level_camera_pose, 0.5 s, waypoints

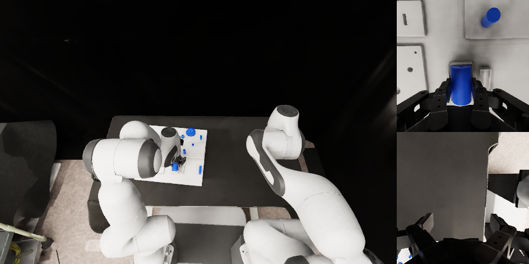R 293 894 474, -1 100 -3, -1 -3 -100, 85. L -131 1157 582, 1 100 0, 99 -1 -11, 30. Camera 1202, 0 82 57, 100 0 0
R573723368499600497499497400085 L467789395501600500599499489030

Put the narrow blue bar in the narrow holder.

L467789396500600500599500489042
